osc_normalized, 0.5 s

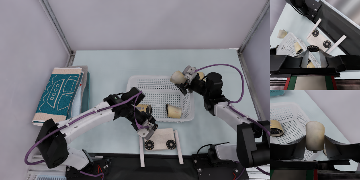R 368 -187 175, 73 65 -20, 68 -67 32, 64. L 128 -18 160, -38 -67 -63, -62 69 -36, 40. Camera -171 24 959, 54 3 -84, -5 -100 -6

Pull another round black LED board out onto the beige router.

[0.301, -0.155, -0.059, 0.052, 0.103, -0.124, 0.50, -0.004, -0.103, -0.056, 0.153, -0.165, -0.142, 1.00]
